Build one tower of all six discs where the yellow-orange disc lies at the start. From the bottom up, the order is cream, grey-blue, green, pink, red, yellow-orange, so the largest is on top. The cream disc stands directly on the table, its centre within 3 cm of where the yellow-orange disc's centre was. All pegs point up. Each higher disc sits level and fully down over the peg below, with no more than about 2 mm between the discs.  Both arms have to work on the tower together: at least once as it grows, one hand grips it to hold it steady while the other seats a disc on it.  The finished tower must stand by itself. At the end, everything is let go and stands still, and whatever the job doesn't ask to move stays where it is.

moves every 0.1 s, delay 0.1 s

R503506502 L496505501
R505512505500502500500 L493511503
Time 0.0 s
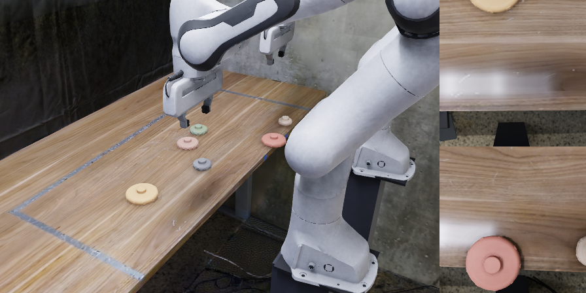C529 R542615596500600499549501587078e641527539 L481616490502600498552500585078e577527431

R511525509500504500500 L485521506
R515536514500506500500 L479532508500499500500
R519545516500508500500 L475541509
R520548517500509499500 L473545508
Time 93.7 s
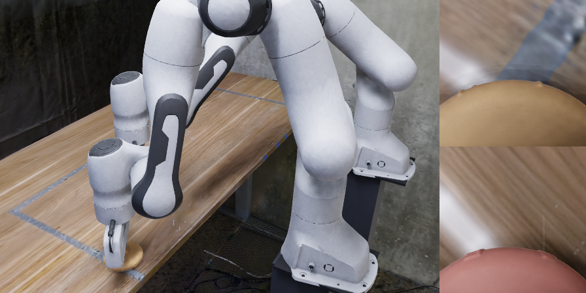C529 R438667505500600500473500596068e541567543 L437682445500600500492500600031e500538454

R502492501501500499510 L501501500500500500495
R501483501 L501501500500500500491
R500475504496496502500 L501501499500500500495
R499467506492492505500 L501500499500500500491
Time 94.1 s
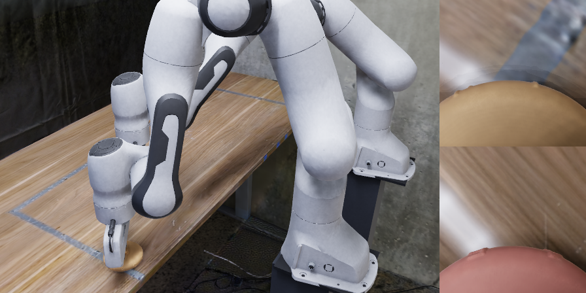C529 R438667505499600500471500596076e542566544 L437682446500600500492500600021e500538454

R499466511487488507500 L501500499499500500495
R500468515483486508500 L501500499499500500495
R501474517481484508500 L501493499499500500495
R502479517480484509500 L501486499499500500506
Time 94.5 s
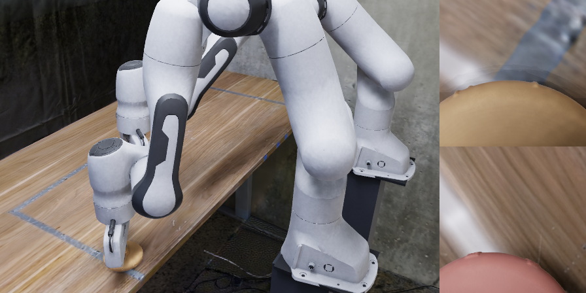C529 R436661508492599489459507591076e543562549 L437682446500600500492500600021e500538454

R502483515480484509500 L501472500
R501484513480484510500 L502457500
R500485512480483510500 L503445505500502499500
R498485511480483510500 L507437510501503499500
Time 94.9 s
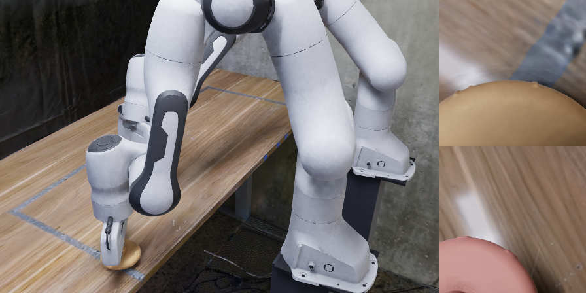C529 R437659514486594469443518580076e545560561 L435679445499600499494501600021e503536454

R496487511479483510500 L510436515501506499500
R493490510478484511500 L513437519501508498500
R491492510477484511500 L516443525501509498500
R490492510477484511500 L518447529500510498500
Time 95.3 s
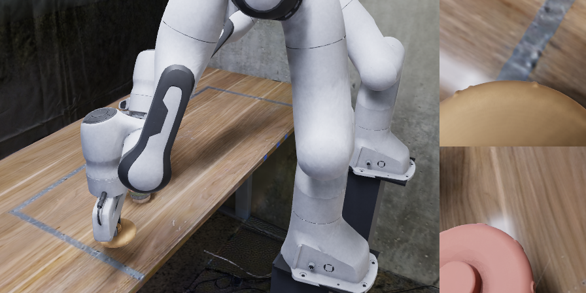C529 R438657519485585449425524562076e546563576 L434662449499600500503500600021e515529453

R489492510477484511500 L519455535500511498500
R488491510476483511500 L520461540500512498500
R487490511476483510500 L520470544500513498500
R485489513475483510500 L520477546499514498500
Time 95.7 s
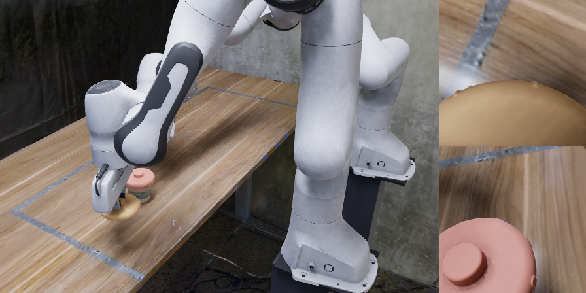C529 R438658523487573433413524543076e546571588 L437652460499600501517500599021e524525452

R483490514475484511500 L520484546499514498500
R483491515474484511500 L519488546499514498500
R483493515474484511500 L519490545499513499500
R483495516473484511500 L518490544499514499500
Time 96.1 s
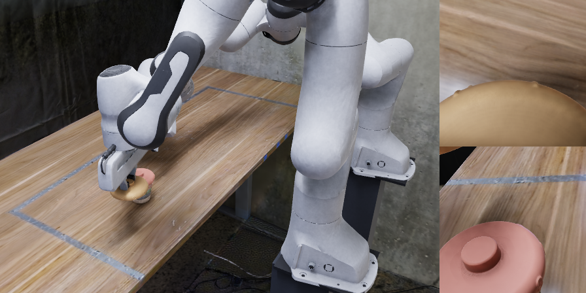C529 R438659526494561421405521524076e546581595 L440651473499600501529499596021e527524454

R483498516473484511500 L517491544499513499500
R483500516473484511500 L516491543499512499500
R483503514474485510500 L514491542499510499500
R483505513476487510500 L511491538498507499500
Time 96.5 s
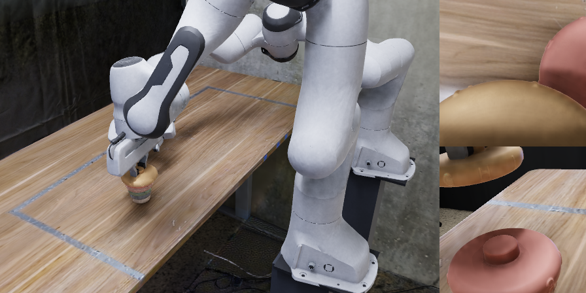C529 R438661528505544410401514501076e545594598 L444651487499600501541499591021e528524456

R483505510480490508500 L508492531498504499500
R485508508483493507500 L505493524
R486508508485494505500e485537462 L504494517
R488507509487495505500e486534460 L503494513
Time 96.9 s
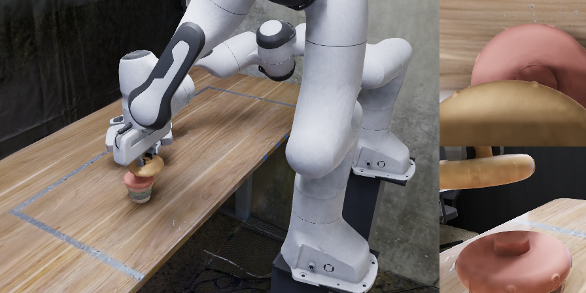C529 R437666529515529406401506486076e541608591 L446650498498600502547499588021e528524458

R488505510489496504500 L503494511498499498500
R489502509492498504500 L502494508498499498500
R490501509494500503500 L502494505498499498500
R492501510495501502500 L502494503498498498500
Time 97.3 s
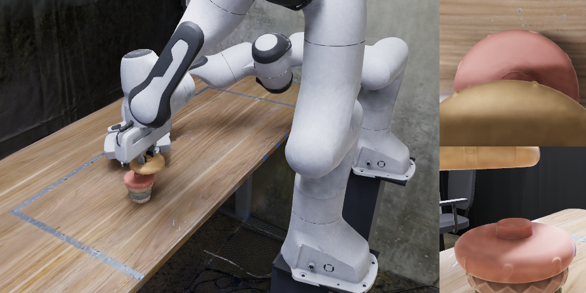C529 R436670528519525405402502481076e538615583 L446650500498600502548499588021e528525459

R494500511495501501500 L502493503498498498500
R494499511495501501500 L503493503498498498500
R495497511495501501500e497506487 L503493503498498498500
R495495511496501501500e497503489 L502494502
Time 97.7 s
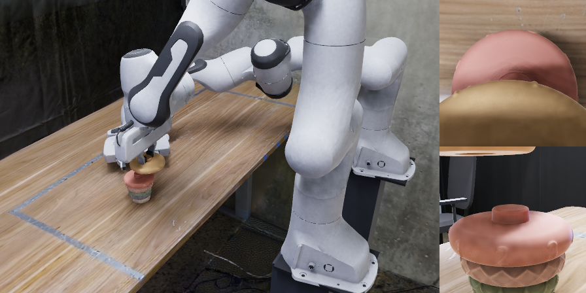C529 R435673528518524405402502481076e537617580 L447650500500600501547499589021e528525459

R495492511497501501500 L501495500
R495487511 L501496499
R495483511 L501497497
R495483511 L501497497
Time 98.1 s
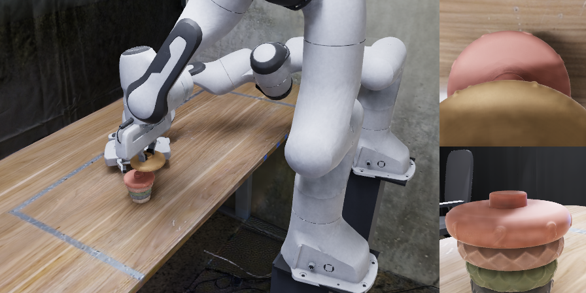C529 R435675528518522404402502482076e537618579 L447649501501600500546500589021e528525459

R496486509 L501498498
R497492506 L501498498
R499498502 L502499499
L502500499
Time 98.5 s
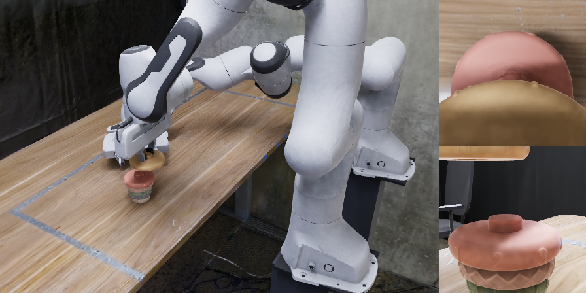C529 R434670531517522404402500482076e537617578 L447649501500600500546500589021e528524459

R501503498 L502501499
R501503499 L502501499
L502501499
hold
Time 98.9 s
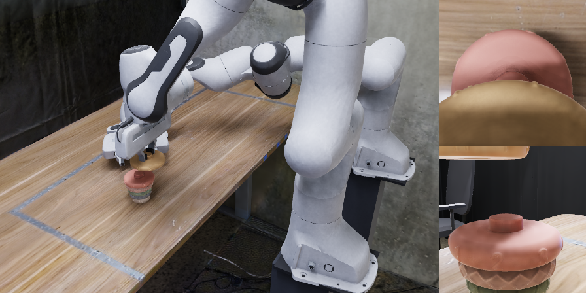C529 R434671530518522404402500482076e537617578 L447649500500600500546500589021e529524459

hold
hold
hold
hold
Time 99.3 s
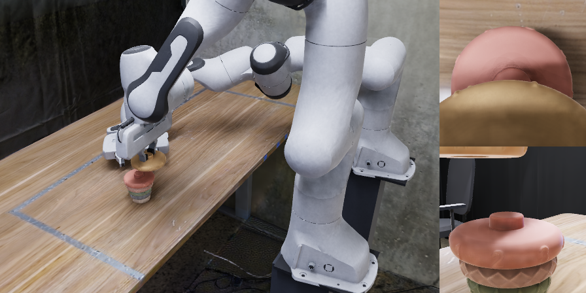C529 R434671530518522404402500482076e537618578 L447649500501600500546500589021e529524459

hold
hold
hold
R499498499
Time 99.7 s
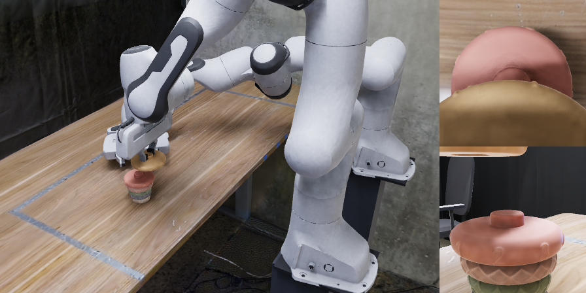C529 R434671531518522404402500482076e537618578 L447649500501600500546500589021e529524459

R499498499
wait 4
R502503494
R503504488
R505507478
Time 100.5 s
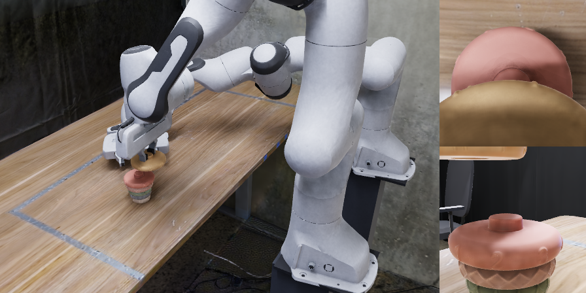C529 R434671529517521404402500482076e537618578 L447649500500600500546500589021e529524459

R508508470
R509508467
R511507467
R510504471e497480500
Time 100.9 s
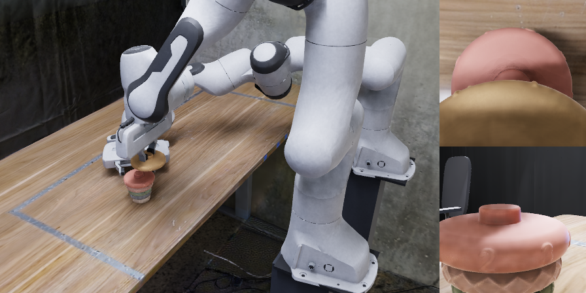C529 R435675521517520403401500483076e537617578 L447649500500600500546500589021e529524459

R509502476e496479499
R508502481503499501500
R507502484505499501500
R505501490505499501500
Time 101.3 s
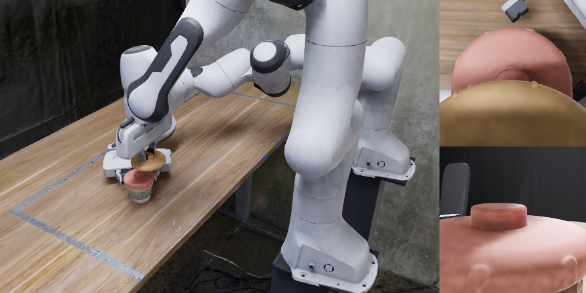C529 R437676512516517403401500483076e536615577 L447649500500600500546500589021e529524459

R505502492505499501500
R505503493504499501500
R505503492504499500500e496484494
R504503494504499500500e496484493
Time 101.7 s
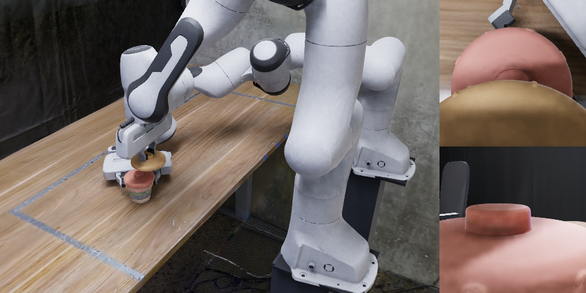C529 R438676509516517403401500484076e536614577 L447649500500600500546500589021e529524459

R504502493505498501500
R504501493505498501500
R504500493505498501500
R503501496505499501500
